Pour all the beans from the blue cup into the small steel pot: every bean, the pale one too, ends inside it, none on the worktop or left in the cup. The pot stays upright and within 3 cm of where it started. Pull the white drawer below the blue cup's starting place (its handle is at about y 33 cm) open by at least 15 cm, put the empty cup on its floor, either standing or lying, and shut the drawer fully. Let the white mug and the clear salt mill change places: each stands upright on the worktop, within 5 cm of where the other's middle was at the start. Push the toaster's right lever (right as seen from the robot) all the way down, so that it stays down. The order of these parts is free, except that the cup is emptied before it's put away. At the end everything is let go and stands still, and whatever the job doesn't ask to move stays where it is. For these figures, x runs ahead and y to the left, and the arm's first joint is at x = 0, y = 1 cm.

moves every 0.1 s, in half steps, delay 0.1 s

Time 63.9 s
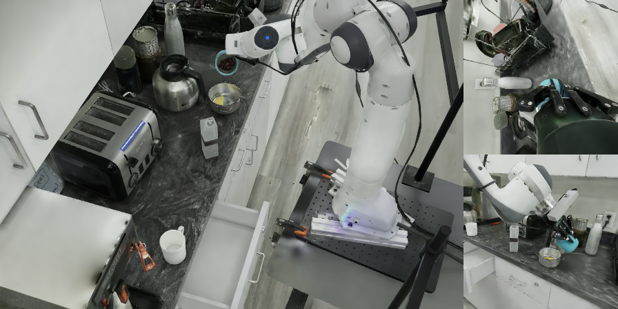C551 R508785595477570567568561460015e585678486

R480510520
R485490516502500505490
R488482512502500505490
R490480511
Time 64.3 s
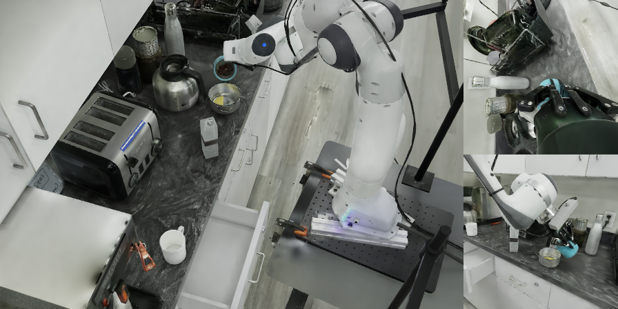C551 R506790596477570568568561460015e579681489

R491482509
R493484508
R494486507
R495492504
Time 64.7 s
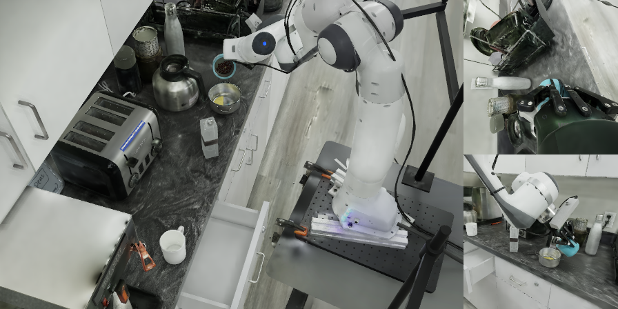C551 R506789597476569568568562460015e579681489

R496496500
R497500497
hold
hold
